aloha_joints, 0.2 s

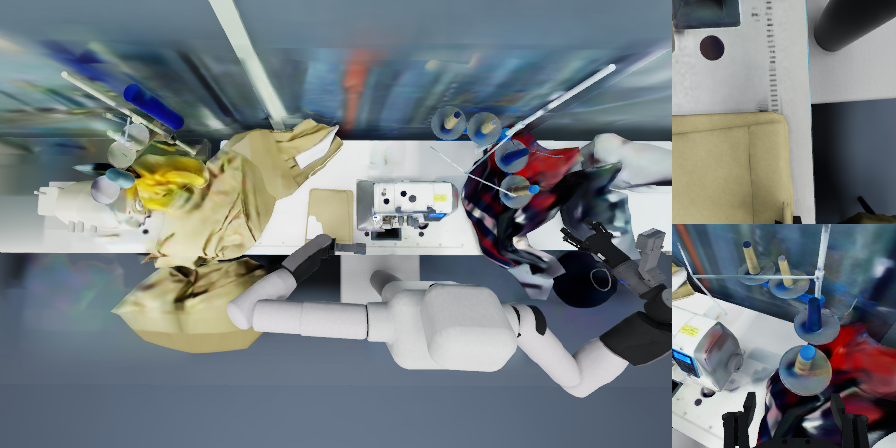R joints -64 44 104 -121 48 59 70, 257 -432 440, 75 32 -58, 37 -93 -3, 70. L joints -68 86 116 -127 0 38 -43, 191 308 31, -1 0 -100, -100 4 1, 10. Camera 201 272 1265, 8 0 -100, 0 -100 0
[-1.189, 1.509, 2.029, -2.222, -0.008, 0.666, -0.755, 0.14, -1.123, 0.770, 1.819, -2.119, 0.843, 1.025, 1.230, 1.00]

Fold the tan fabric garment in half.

[-1.251, 1.547, 1.964, -2.260, 0.008, 0.670, -0.879, 0.00, -1.123, 0.770, 1.819, -2.119, 0.843, 1.025, 1.230, 1.00]
